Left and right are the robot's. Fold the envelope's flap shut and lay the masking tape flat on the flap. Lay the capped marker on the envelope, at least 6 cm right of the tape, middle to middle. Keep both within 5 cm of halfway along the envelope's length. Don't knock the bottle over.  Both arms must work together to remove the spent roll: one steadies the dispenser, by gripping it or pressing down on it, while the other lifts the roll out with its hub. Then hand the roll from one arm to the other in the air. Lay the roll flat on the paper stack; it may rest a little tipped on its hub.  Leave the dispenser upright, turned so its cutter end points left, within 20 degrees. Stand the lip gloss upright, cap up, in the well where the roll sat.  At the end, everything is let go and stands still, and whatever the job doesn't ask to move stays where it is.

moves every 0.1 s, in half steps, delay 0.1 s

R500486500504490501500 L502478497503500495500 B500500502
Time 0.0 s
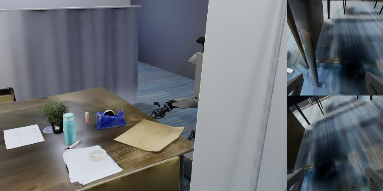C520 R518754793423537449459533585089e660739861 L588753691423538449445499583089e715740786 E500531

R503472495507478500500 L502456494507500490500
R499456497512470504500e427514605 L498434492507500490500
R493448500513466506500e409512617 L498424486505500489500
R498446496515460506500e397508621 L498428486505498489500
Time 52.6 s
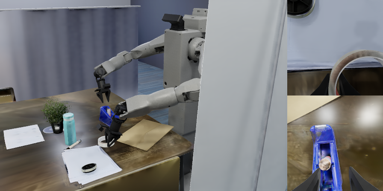C520 R433685710524586455413498451041e461638834 L451707599463591480452500588014e575630606 E500558

R492510463491522496500 L560502547500518500490
R486506461490524498500 L562504551500518500490
R486506464490522498500 L565508550501518498490
R491512464489522495500 L563506546501518498490
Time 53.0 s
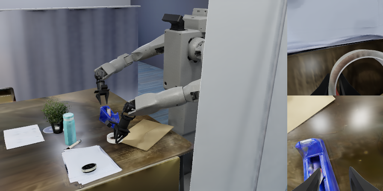C520 R430686703518582445406497465041e463644832 L461707608461590484463500593014e586628602 E500558

R491512464489524495500 L562504548501520498490
R491514464491522496500 L562504548500518497490e557506496
R488518458493522500500 L562504548500518497490e557508498
R484520450492524504500 L565508553501518498490
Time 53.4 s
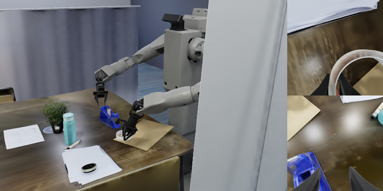C520 R427687696509577437402496481041e466650828 L472706617459590489475500597014e596627600 E500558

R487518445494522505500 L567510551501518498490
R490522444495522504500 L566506549501518498490
R486524444494524505500 L562504548501518498490
R485524445491524506500 L562502548501518498490
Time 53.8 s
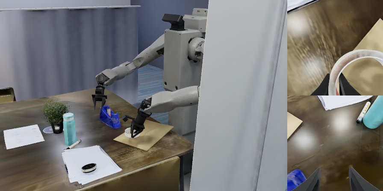C520 R422689686494574433400491499041e469659821 L484707626458591494487500599014e606627599 E500558

R491528447492522504495e519536455 L560504550500520497490
R491530447495522504495e519534452 L562504551500520497490e550504506
R488526448497522505500 L562504551501518498490e551508507
R478524443493526507500 L567518554501516498490
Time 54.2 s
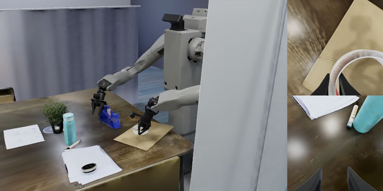C520 R419695676480571432402487516036e474667811 L494707636457590499501501600014e614626599 E500558

R485526434490526508500 L569526551500516497490
R493526444494522505500 L552520541501512498490
R493538447495522504500e530530440 L544526538
R485538441493528507500e534528431 L544536535
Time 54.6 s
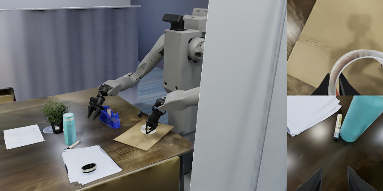C520 R413698665463565434408483534036e480675798 L505711644458591504510501600014e622627600 E500558

R488528455494520505500 L534530531e522524513
R492534455494508501500 L535534530e523528516
R483540451 L539542532
R476546464 L539542532
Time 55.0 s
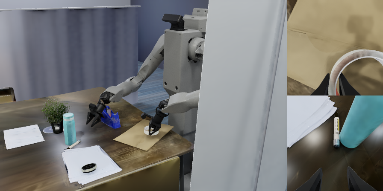C520 R411706656454562436413482545036e485679788 L510716649457590503510501600014e625630602 E500558

R479540463 L526536523
R478542462 L512530514
R482528477 L504516505500500500530
R499510487 L502508504500500500530e504512508
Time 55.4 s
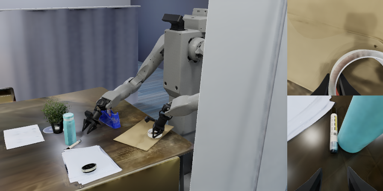C520 R405715652453562437413482546036e484678781 L515722652459591504510500600016e627632603 E500558

R506496492 L503502507500502500524e505512506
R503498495 L506506509501502498505
R503498495 L510508510
R503498495 L507506507
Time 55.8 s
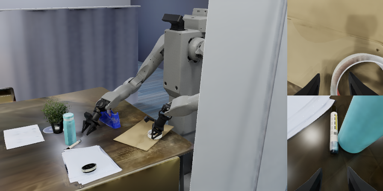C520 R405716651453562437413482546036e484678780 L514722652457590503509501600041e628633604 E500558

R502498497 L502502504
hold
hold
L507480500
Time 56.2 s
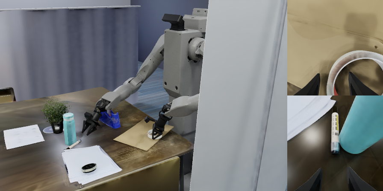C520 R405716651453562437413482546036e484678779 L515723652458591504510500600041e628633604 E500558

L516460499
L521442495
L528436485
L529434476
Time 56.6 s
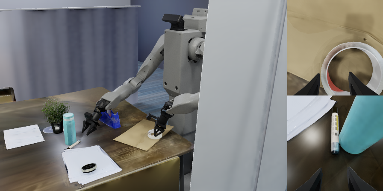C520 R405716651453562437413482546036e484678779 L519717654459591506511498599041e632630604 E500558

Re489490505 L531436473
Re489490505 L523458477
R496496502 L522466479
R493496503 L521466483
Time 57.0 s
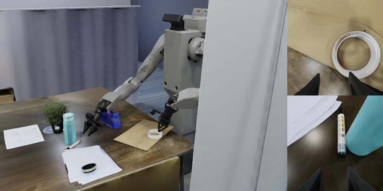C520 R408716649455562436412482545036e483678779 L525708650459591504510500599041e640623603 E500558

L520464485
L516470477
L513476482
L511478488
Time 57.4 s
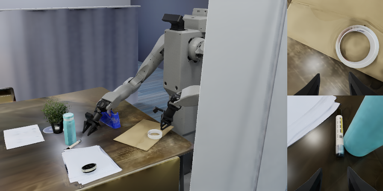C520 R407716649454562436413482545036e483678779 L528704648459591505510499599041e644619604 E500558

L510478490
L508480489
L506480487
L505480489
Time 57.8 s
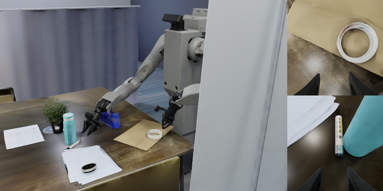C520 R407715649454562436413482545036e483677779 L531701647459591505510499599041e647616604 E500558

Re492492504 L505482489
Re491492506 L503486492
R498496503 L501490496
R496496502 L498492496
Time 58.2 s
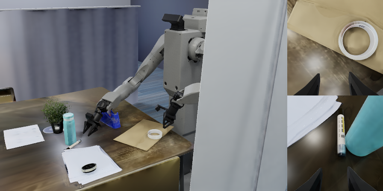C520 R407716649455562436412482545036e482677780 L532700646459591505510499600041e649614605 E500558

L498492496
L498492496
L500494497
L498496499
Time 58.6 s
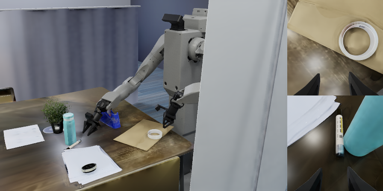C520 R407716649454562436413482545036e482677780 L532699645459591505510499600041e649614605 E500558

hold
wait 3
R486512488501502498492
R472524478501502498492
R465530470
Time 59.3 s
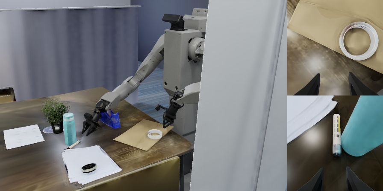C520 R403718650453562437413481546030e481676778 L532699645459591504510500600041e649614605 E500558

R477524460
R488520462
R490514469
R490514476
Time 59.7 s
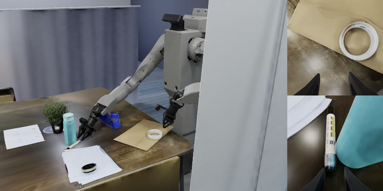C520 R398723644453562437414482547028e480673770 L532699645459591504510500600041e649614605 E500558

R490516479
R495508487502500501473
R501508496503500500473
R504502498501498498482
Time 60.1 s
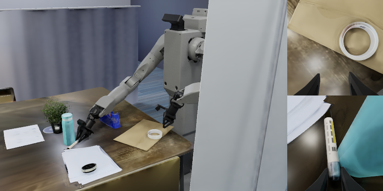C520 R395724640453561437414482547019e479672765 L531699645459591504510500600041e649614605 E500558

R503502500501498498482
R504504501500500500482
R516482511
R526460526
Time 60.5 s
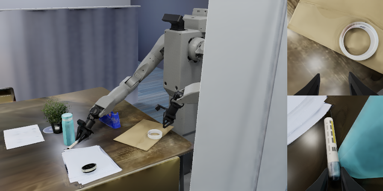C520 R396723640453562437413481547019e479672766 L531699645459591504510500600041e649614605 E500558

R541442536
R535438551
R529442552
R529450542
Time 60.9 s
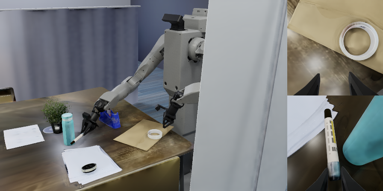C520 R404712645453561436413481546019e480675775 L532699645459591504510500600041e649614605 E500558

R517470524
R506490509
hold
hold
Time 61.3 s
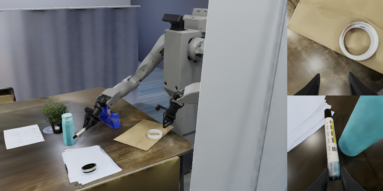C520 R406707651453561437413481546019e481676782 L531699645459591504510500600041e649614605 E500558

hold
R529494503500498497490
R556492507
R576492510498498496490
R580496512499498494490
R575496511499496494490
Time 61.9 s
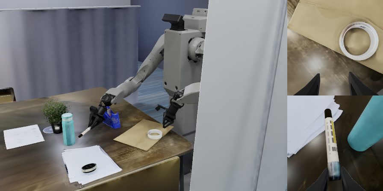C520 R416706652454562436413483546019e484679785 L531699645459591504510500600041e649614605 E500558

R572492512e520510534
R573488514497498498490e519510535
R573490514498496496490
R568492518
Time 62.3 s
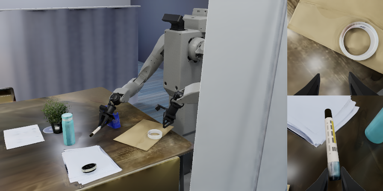C520 R432704652458562434411486544019e490682791 L531699645459591504510500600041e649614605 E500558

R572500523498498496490
R574500523496498495490e521506539
R571502528498498496490e515502545
R566502531500496497490
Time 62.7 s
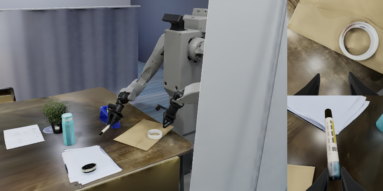C520 R446705657460563433410490543019e495685797 L531699645459591504510500600041e649614605 E500558

R564496530
R565500533498498496490
R570506537496498495490e516496550
R567510540499498494490e508492555
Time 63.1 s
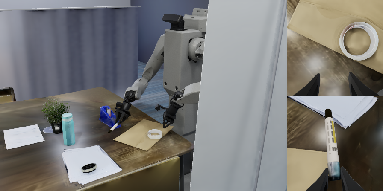C520 R459704662462562431410492542019e499686804 L531699645459591504510500600041e649614605 E500558

R561508542500496497490
R557500540497498498490
R562502536
R566508539498498496490
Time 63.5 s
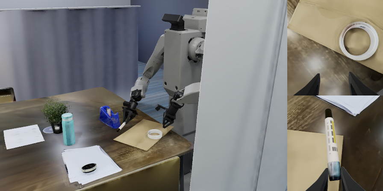C520 R470706670465562430409494541019e502685814 L531699645459591504510500600041e649614605 E500558

R568508538498496496490e509486550
R567504537498496496490e503482548
R557514545500496497490
R547516545497500498490
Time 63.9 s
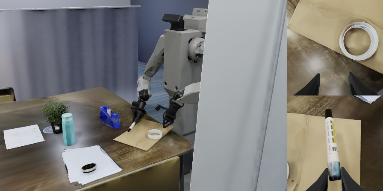C520 R485708676469562428408498538019e506685823 L531699645459591504510500600041e649614605 E500558

R539518535
R540534538
R531540539
R529548545e508478545
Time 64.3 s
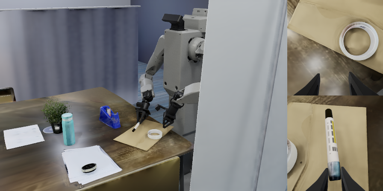C520 R492713683470562427408500538019e510683831 L531699645459591504510500600041e649614605 E500558

R524552546
R514546532
R505538518
R502518504500498500520
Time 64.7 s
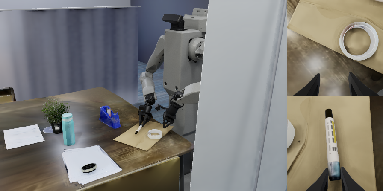C520 R496722690469562428408499539019e511680837 L531699645459591504510500600041e649614605 E500558

R502504501500498500520
R500500500500500500518
hold
hold
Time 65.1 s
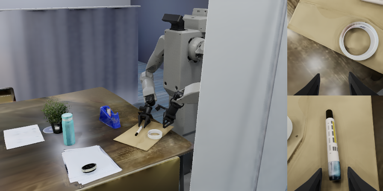C520 R496724691469562427408500539037e511679838 L531699645459591504510500600041e649614605 E500558

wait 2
R503482510
R507466517
R512448521
R507442525
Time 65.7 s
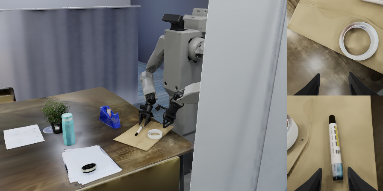C520 R497719691470561427408500538037e511679839 L531699645459591504510500600041e649614605 E500558

R505434521
R505424513
R503428507e504496505
R504438505e502498504
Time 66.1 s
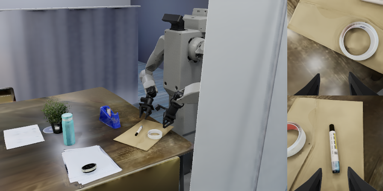C520 R498706694469561427408499538037e510677842 L531699645459591504510500600041e649614605 E500558

R504468505
R503486502
R502496501
hold
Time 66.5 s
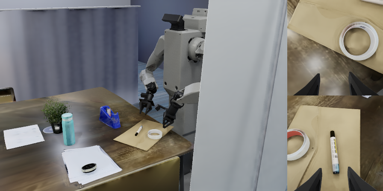C520 R498700695469560426408500538037e510676843 L531699645459591504510500600041e649614605 E500558

hold
hold
hold
hold
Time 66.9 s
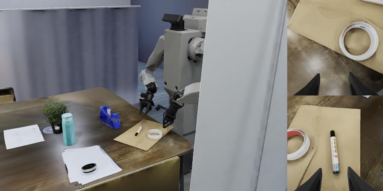C520 R498700695469561427408500538037e510676843 L531699645459591504510500600041e649614605 E500558

hold
hold
hold
hold
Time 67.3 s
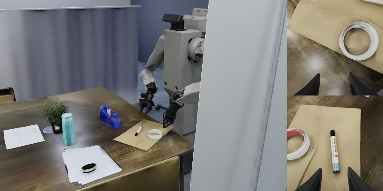C520 R498700695469561427408500538037e511676843 L531699645459591504510500600041e649614605 E500558

hold
hold
hold
hold
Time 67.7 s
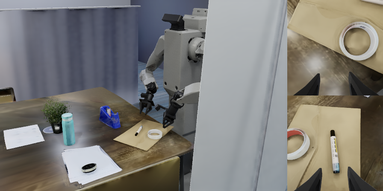C520 R498700695469561427408500538037e511676843 L531699645459591504510500600041e649614605 E500558

done
